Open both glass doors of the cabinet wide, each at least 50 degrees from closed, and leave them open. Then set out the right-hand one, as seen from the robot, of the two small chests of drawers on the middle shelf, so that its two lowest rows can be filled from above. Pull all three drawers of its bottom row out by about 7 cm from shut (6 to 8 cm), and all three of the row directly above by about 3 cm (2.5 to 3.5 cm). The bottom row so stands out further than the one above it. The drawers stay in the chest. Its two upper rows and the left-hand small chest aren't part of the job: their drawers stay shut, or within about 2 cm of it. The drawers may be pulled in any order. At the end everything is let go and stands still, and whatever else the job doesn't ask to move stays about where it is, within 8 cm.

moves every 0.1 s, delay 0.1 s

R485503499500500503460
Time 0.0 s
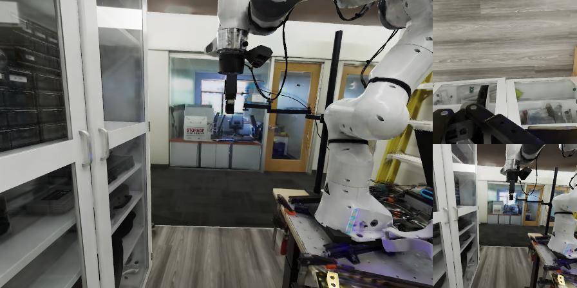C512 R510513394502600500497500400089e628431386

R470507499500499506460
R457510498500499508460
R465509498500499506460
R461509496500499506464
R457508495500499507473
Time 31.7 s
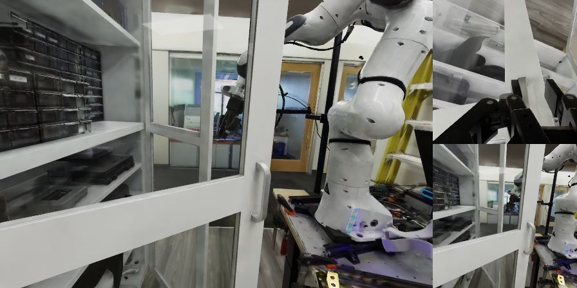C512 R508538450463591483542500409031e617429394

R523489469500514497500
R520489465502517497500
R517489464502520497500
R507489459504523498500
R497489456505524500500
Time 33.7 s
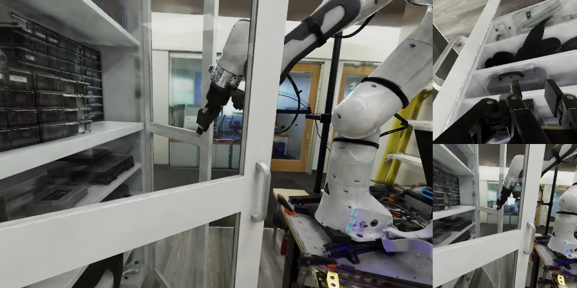C512 R487528418464587535457518411031e615433359

R460500527501512503500
R472500525500509502500
R484499523499506501500
R494498520499504501500
R501497517
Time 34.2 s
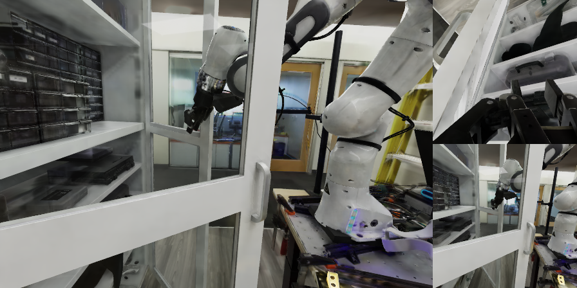C512 R479529427466585542446519418031e601432361

R504497515
R507497515
R510497517
R512497519
R518497522
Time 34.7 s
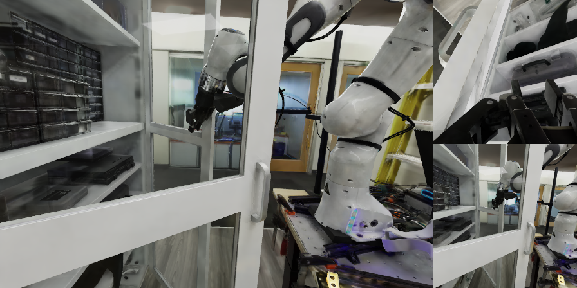C512 R480529432467584542444518419031e601431362

R523496524
R527496525
R530495525
R530494524
R530494523
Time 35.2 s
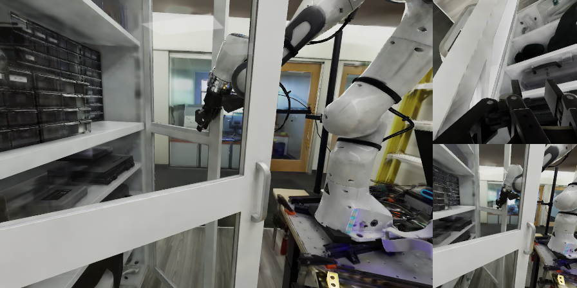C512 R488529441468584543444519420031e603431363

R530494521
R529495520
R528495519
R527496519498498501500
R525497517498498501500
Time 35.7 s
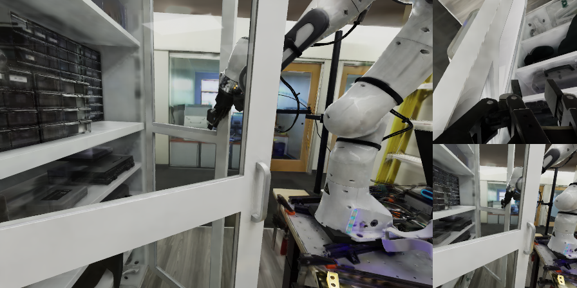C512 R498528451468584543443520420031e607431363

R522497516498498501500
R507493498497493502486
R492488479496489504486
R482486468495487505488
R473485465492488505500
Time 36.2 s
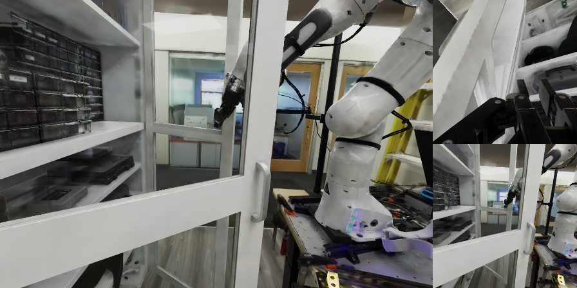C512 R502526454465584541447518417018e611431365

R469486468490490505500
R465487471488492505500
R458490477485495504500
R452493481483497504500
R448496485481499503500
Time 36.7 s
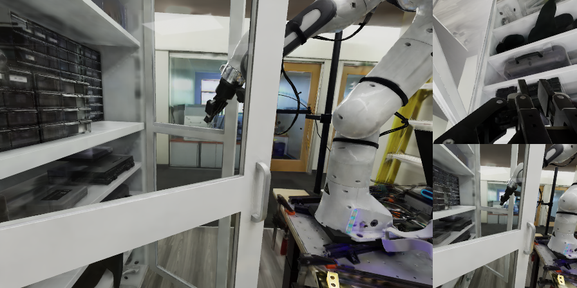C512 R491520443454584530453506412017e615430369

R457499491484499501500
R456500492484500501500
R454500491483500502500
R449498487481501503500
R457499489484500502500
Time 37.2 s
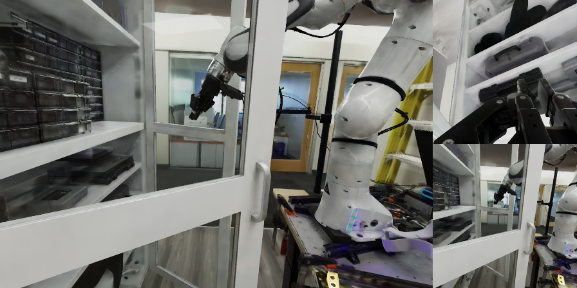C512 R476519439451585518451489414017e606428378

R456498488483500503500
R454497486481501504500
R457496486481501504500
R458495483480502506500
R460494480478504508500
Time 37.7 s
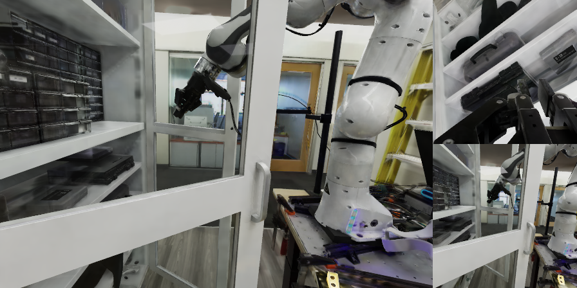C512 R462517435446584504448470420017e598427385

R465493477477506511500
R470492475477507512500
R477491475479508513500
R481490476480509514500
R486490476481510515500
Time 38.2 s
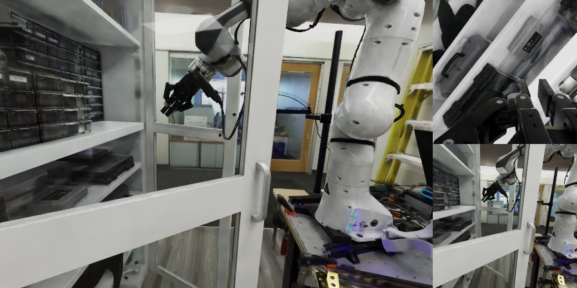C512 R453514427435575490445444438017e593427388

R490490477482510516500
R495491477482511516500
R499491476483511516500
R502489475483511516500
R503486474483511516500
